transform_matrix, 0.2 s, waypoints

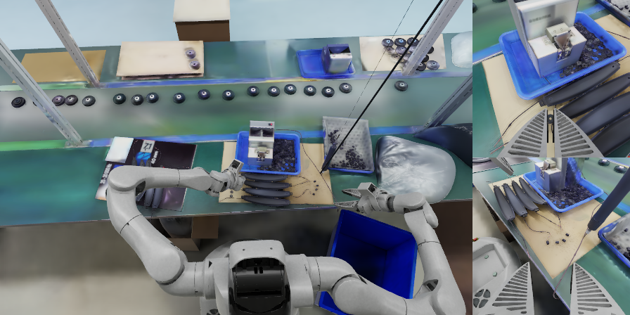R 364 -428 100, 40 49 -77, 77 -64 0, 69. L 499 19 74, 44 -30 -84, -56 -83 0, 9. Camera -95 39 1341, 49 0 -87, -4 -100 -2
right matrix: 0.499 0.766 0.405 0.364 0.593 -0.642 0.486 -0.428 0.632 -0.002 -0.775 0.100; gripper: 0.069
left matrix: 0.702 -0.557 0.444 0.499 -0.469 -0.831 -0.301 0.019 0.536 0.003 -0.844 0.074; gripper: 0.009

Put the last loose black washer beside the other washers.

right matrix: 0.503 0.762 0.408 0.363 0.591 -0.648 0.480 -0.428 0.630 -0.001 -0.776 0.100; gripper: 0.070
left matrix: 0.730 -0.489 0.478 0.500 -0.410 -0.872 -0.267 0.049 0.547 -0.001 -0.837 0.074; gripper: 0.007
